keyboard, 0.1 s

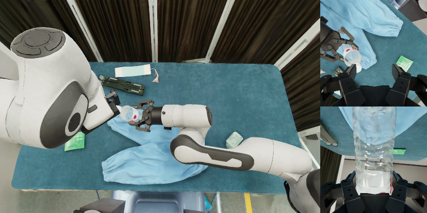R -120 715 239, -90 40 14, -11 11 -99, 59. L -182 518 170, -4 100 -1, -81 -4 -59, 66. Camera 868, 0 93 37, 100 0 0

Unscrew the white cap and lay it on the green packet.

R> d10 s6 k1 j2 x40 L> d14 w1 x1
